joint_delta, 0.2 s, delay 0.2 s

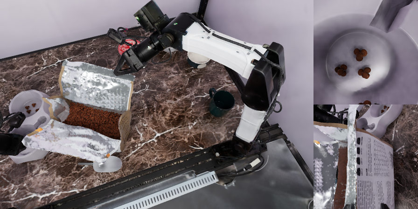R joints 36 105 96 -42 -47 9, 321 -47 260, -4 85 -52, 65 -38 -66, 31. L joints -5 83 50 -49 3 18, 255 367 63, 12 -6 -99, -40 -91 1, 16. Camera -72 -34 790, 41 -15 -90, -32 -95 1

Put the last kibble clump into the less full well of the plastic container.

R500500500500500500499 L506495510544516513498
